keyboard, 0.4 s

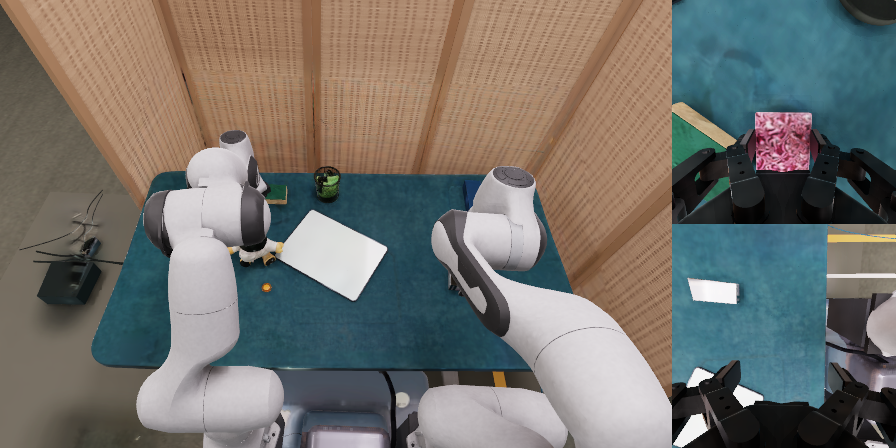R 314 843 444, -1 100 -6, -6 -7 -100, 85. L -256 1100 828, 1 100 2, -79 2 -62, 52. Camera 1136, 2 82 57, 100 -3 0

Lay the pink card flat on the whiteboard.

L> f1 x40
